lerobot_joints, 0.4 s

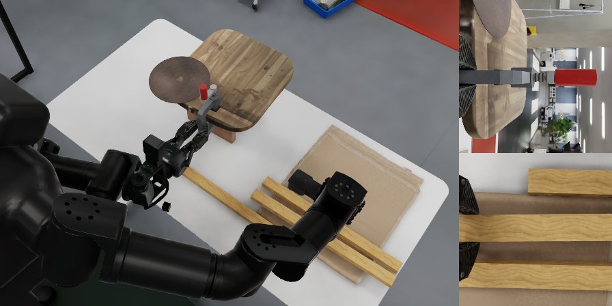R joints -63 -53 81 -53 1 -5 65, 491 -452 37, 0 9 -100, 100 5 0, 30. L joints -18 9 -66 -99 19 7 73, 477 -57 215, 99 9 -7, 9 -100 1, 14. Camera -68 -611 1270, 41 35 -84, 64 -77 -1
{"right_j1.pos": -63.5, "right_j2.pos": -53.1, "right_j3.pos": 81.3, "right_j4.pos": -53.5, "right_j5.pos": 1.4, "right_j6.pos": -4.7, "right_j7.pos": 64.9, "right_grip.pos": 31, "left_j1.pos": -18.5, "left_j2.pos": 9.4, "left_j3.pos": -66.2, "left_j4.pos": -99.2, "left_j5.pos": 19.1, "left_j6.pos": 7.0, "left_j7.pos": 72.5, "left_grip.pos": 15}

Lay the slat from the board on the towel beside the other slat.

{"right_j1.pos": -62.6, "right_j2.pos": -50.8, "right_j3.pos": 81.5, "right_j4.pos": -49.3, "right_j5.pos": 1.6, "right_j6.pos": -6.4, "right_j7.pos": 63.6, "right_grip.pos": 0, "left_j1.pos": -18.5, "left_j2.pos": 9.4, "left_j3.pos": -66.2, "left_j4.pos": -99.2, "left_j5.pos": 19.1, "left_j6.pos": 7.0, "left_j7.pos": 72.5, "left_grip.pos": 0}
